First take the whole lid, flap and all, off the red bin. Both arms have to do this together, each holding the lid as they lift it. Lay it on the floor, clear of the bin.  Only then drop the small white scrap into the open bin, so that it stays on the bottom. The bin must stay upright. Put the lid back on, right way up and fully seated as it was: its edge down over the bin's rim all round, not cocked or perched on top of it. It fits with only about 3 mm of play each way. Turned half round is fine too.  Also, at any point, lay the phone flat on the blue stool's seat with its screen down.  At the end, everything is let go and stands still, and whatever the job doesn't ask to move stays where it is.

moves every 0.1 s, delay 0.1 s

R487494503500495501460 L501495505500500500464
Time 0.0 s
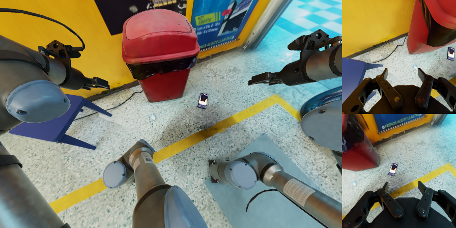C565 R595586329498587550600501501088 L411593328502589546600497501088

R474488506501489501460 L502490510501499500464
R454479510501481502460 L504482518501498501464
R445475512501478502472 L505479522502498501479
R436470514501475503486 L506473528502498501494
R435470514502474502500 L506470531502497501500
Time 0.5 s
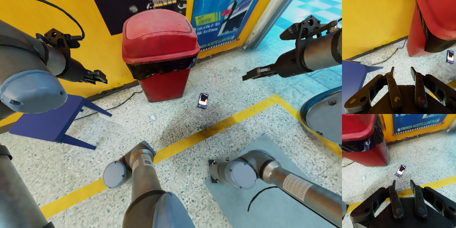C565 R576577333483586549596504527042 L413585335500588547600498503052

R434470514502473502500 L508468534502496501500
R433470514502473503500 L510469535502496501500
R434470515502473503500 L511471536502497501500
R434470515502473503500 L512471537502497501500
R433472517502472502500 L513474538502497501500
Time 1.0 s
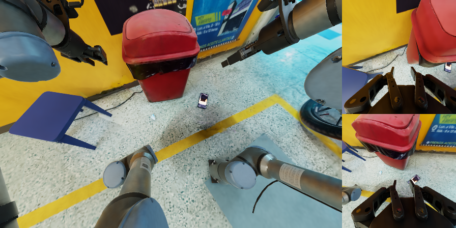C565 R546563339460583539576506565042 L417572351496587550600500509052

R433474518501472503500 L514474538503497501500
R433478521501472503500 L516477539503497501500
R434479523502472503500 L517478540503496501500
R434484527502472502500 L519482541502496501500
R435485529502472503500 L520484540502496502500
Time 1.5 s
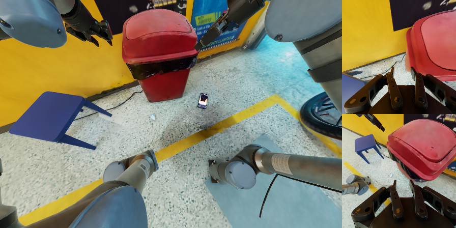C565 R516553349443580519541507591042 L424561369492585553599501515052

R435490532501472503500 L522488540502497502500
R436492534502472503500 L523491539503497501500
R439496536502473502500 L522494536502497501500
R442499536502474502500 L521496532502497501500
R453501531501478502500 L517498525
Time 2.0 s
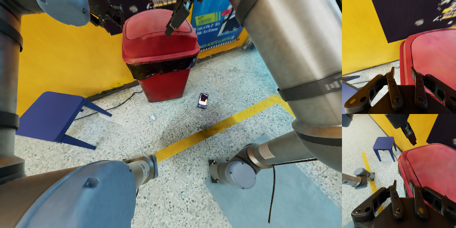C565 R487550364437577495499505600042 L434557385487583555598502519052

R462502526501483502500 L514500520
R480502514500491501500 L507500511
R491501506500496500500 L503500505
hold
hold
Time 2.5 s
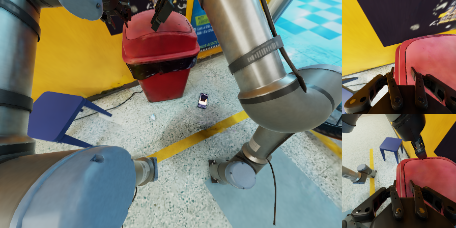C565 R478550370437577486483504599042 L437558390487582555598503520052

hold
hold
R491510499 L498510508501499500500
R483520497 L496521516
R478526495 L495528520
R481523495 L496528519
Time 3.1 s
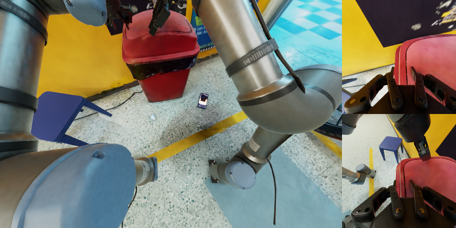C565 R473556370437577486483505598042 L436563395486582556598502521052

R483521495 L497525516
R484519496 L497524516
R490511497500501500460 L498515510500500500460
R495504498500501500460 L499508505500500500460
R500499499500500501460 L500502501500500500460
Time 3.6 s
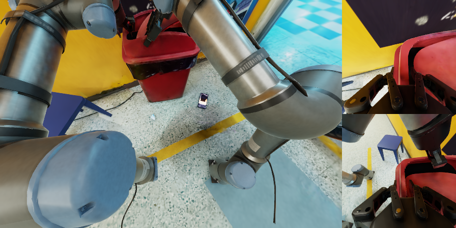C565 R467564368437577486484505599025 L435571400486582556598502521036

R500498499500500501475 L500501500500500500464
R501498499500500500487 L499500500500500500478
R501498500500500500487 L499500500500500500478
R501498500501500500487 L499500500500500500478
hold
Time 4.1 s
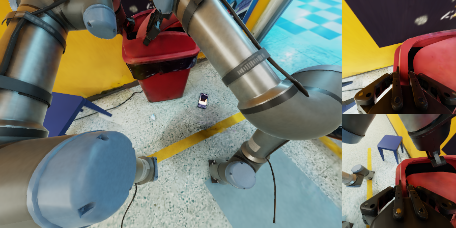C565 R467564368437577486484505599013 L435571400486582556598502521023

hold
hold
hold
R501491500 L499493500
R501483500 L499485500
R502470499 L500471500
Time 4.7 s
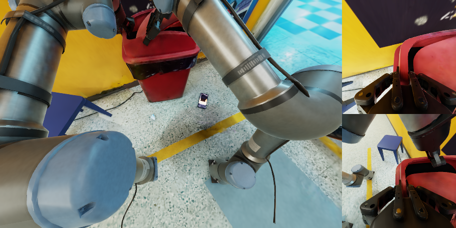C565 R467561368437577486484504599013 L435569400486581556598502521023

R503464499 L501466500
R521469493500501500490 L521470495500501500490
R539478487500502500490 L539480490
R555491481500503500490 L558493485499503500490
R558493479500503501490 L560494483500503500490
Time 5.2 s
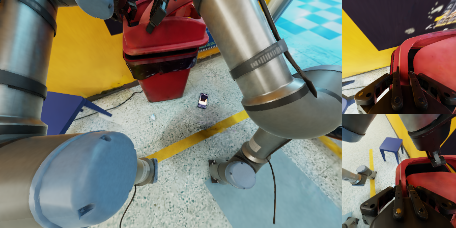C565 R478550364437577488486505599013 L447558397487582556598502519022

R559498479500503501490 L562499483500504500490
R560498479500503501490 L562498483
R560499479500504500490 L562500483500503500490
R560499479500504500490 L563500483500503500490
R559499479500504500490 L562500483500504500490
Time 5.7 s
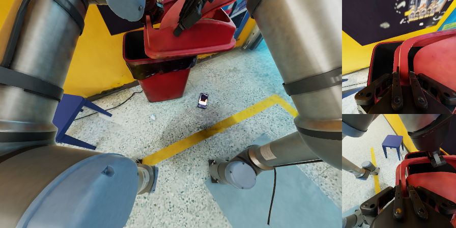C565 R505550355437577491491505600013 L476558389491582557599502513022

R560499480500503501490 L563499484500503500490
R560499480500503501490 L563500484500503500490
R560499479500503500490 L563500484500503500490
R560499479501504500490 L563500483500503501490
R560499479501504500490 L563499483500503501490
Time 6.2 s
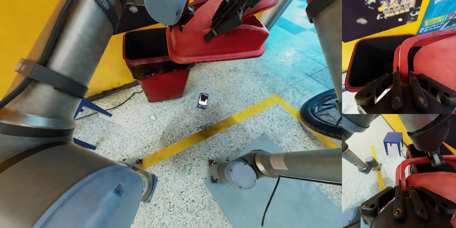C565 R532549346436577494496505600013 L505558382494582557600502508022

R560500479500504501490 L564500484500503500490
R560499479500503500490 L563500484500503500490
R560501480500503500490 L564502484500503500490
R560502480500503500490 L563502484500503500490
R560508480500504500490 L563509484500503500490
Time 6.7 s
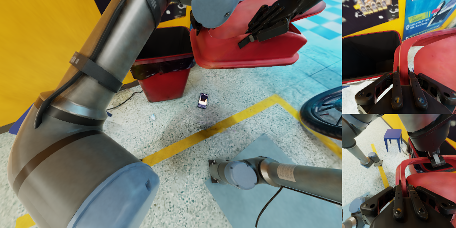C565 R559550337436577497502505600013 L534558374497582557600502503022

R559513480500504501490 L562513483500503500490
R557524480501503500490 L559523484501503500490
R554530482501503500490 L557530485500503500490
R549542483 L552542487
R545548485500503500490 L548548488500502501490
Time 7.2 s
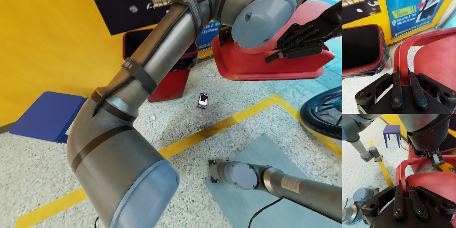C565 R585561329436577501507504600013 L561569367500582557600502498021

R538557487 L540557490
R534560489500503500490 L536560492500502500490
R529564491 L530566493
R527565491 L529566493500502500490
R526567491500501500490 L527567493
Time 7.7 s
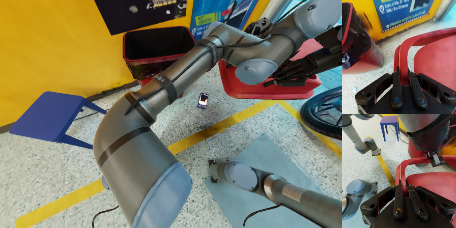C565 R600588324436577503509505599013 L577596363501582557600502495021

R526567491 L527567493
R526567491500502500490 L527568494500501500490
R526568492 L527568494
R526568491500502500490 L527568494500502500490
R526567491 L526567494
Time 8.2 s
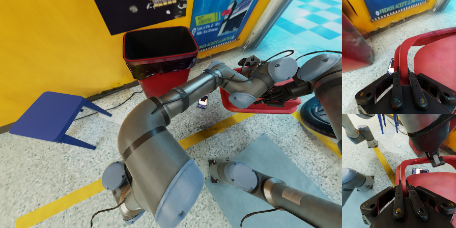C565 R611618321436577504511504599013 L590626360502582557600502493021

R526567491500502501490 L527567493
R527568491 L527568493500501500490
R526569491500502500490 L526568494
R525569491 L526569494500502500490
R520566493 L520566495
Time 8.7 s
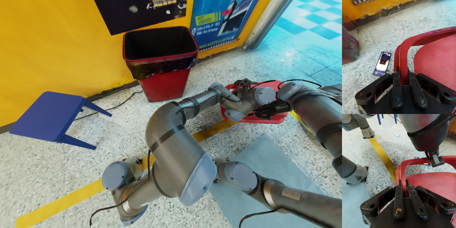C565 R623648317436577506514504599013 L602657357504582557600502490021

R515563495500501500490 L515562497
R507551497 L507550499
R503541498 L503541500
R501527499 L500527501
R500522499 L499522501
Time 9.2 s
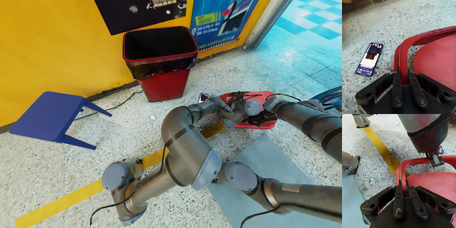C565 R626670316436577506515504599013 L606678356504582557599502490021

R500512499 L499511501
R500506499 L499506501
hold
hold
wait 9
R500501499500500501529 L499501501500500501531
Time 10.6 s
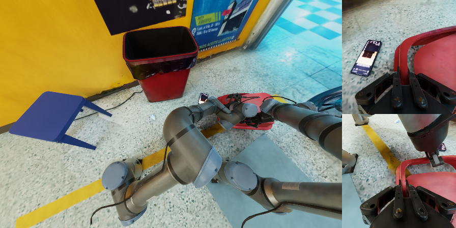C565 R626673316436577506514504599013 L606681356504582557599502490021

R500501499500500501529 L499501501500500501531
R500501499500501500529 L499500501500500500531
R500500500500501500519 L500500500500500500523
R500500500500500500507 L500501500500500500511
hold
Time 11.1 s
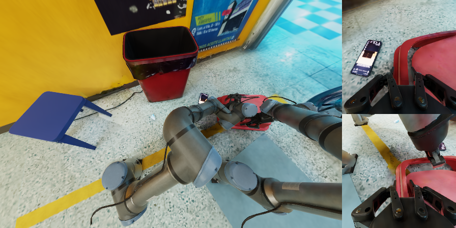C565 R627673315436576506515504599042 L606681356504582557599502490051

hold
hold
hold
R507492499 L500491493
R514484498 L499482487
R520476498 L498473482
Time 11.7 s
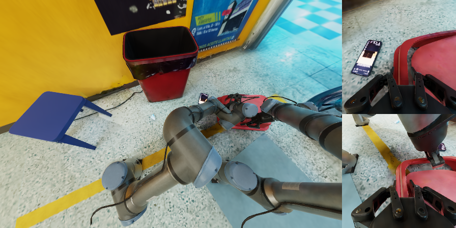C565 R629670315436576506515505599042 L606679354504582557599503490051

R521474498 L498470481
R523472498 L490464476500500500519
R524472498 L482458471499499500519
R515482499 L457471477498498499519
R506491499 L439488485496496499507
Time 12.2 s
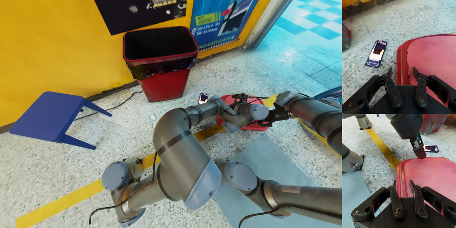C565 R638659315436576506515504599042 L600664343503583556600502491071

L425503493495496499500
L426502494495496500500
L425503495495496499500
L425503494495496499500
L424504494495496499500
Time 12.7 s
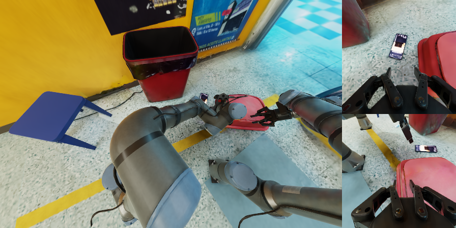C565 R638659314436576506515504599042 L566667340501587549600501497071

L425503494496496500500
L425504495496496499500
L425504495495496499500
L424504494495496499500
L425503494495496500500
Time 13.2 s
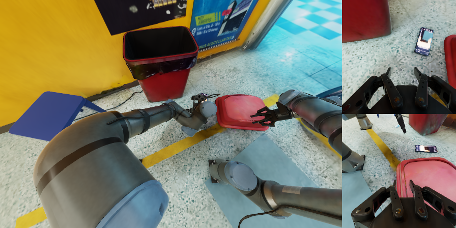C565 R638659314436576506515504599042 L532669337499591542600500503071

L425504494495496500500
L425504494495496499500
L425505494495495499500
L425505494496496499500
L425505495495496500500
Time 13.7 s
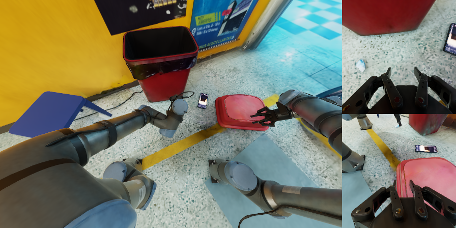C565 R638659314436576506515504599042 L498672333497594535600500510071

L425505494495496499500
L427504494495496499500
L429505493496496499500
L437504494496497500500
L443505495496497500500
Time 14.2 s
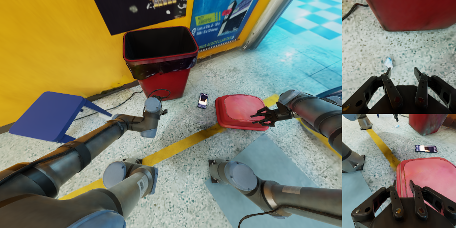C565 R638659314436576506515504599042 L465674330496596528599500516071

L466502497498498500500
L485501498
hold
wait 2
L499512502
L499525504
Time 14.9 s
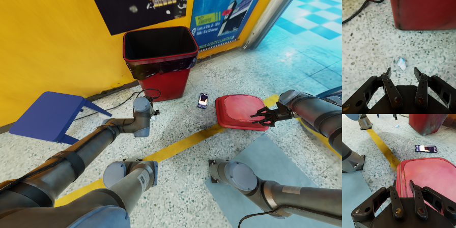C565 R638659314436576506515504599042 L457675330496596526598500517071

L498535506
L498535507
L498528507
L499523505
L499512503499500500460
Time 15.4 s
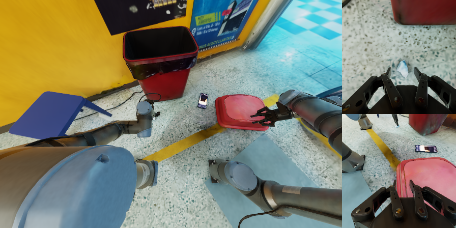C565 R638659314436576506515504599042 L456689333495596526598500517071

L500506501499500500460
L500500501500500500460
L500500500500500500460
L500500501500500500461
L500501500500500500463
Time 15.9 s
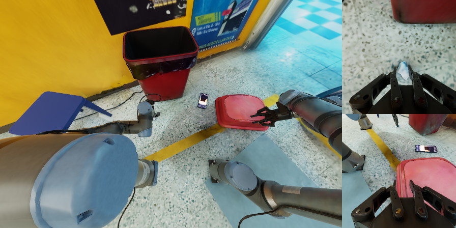C565 R638659314436576506515504599042 L456691333495597525598500517038

L500500500500500500463
L500500500500500500463
hold
hold
hold
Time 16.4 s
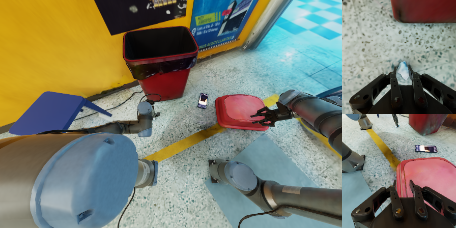C565 R638659314436576506515504599042 L456691333495597525598500517038

L500487500
L500473499
L502450498503502500490
L503439497504504500490
L505429498506506500490
L506427500506507500490
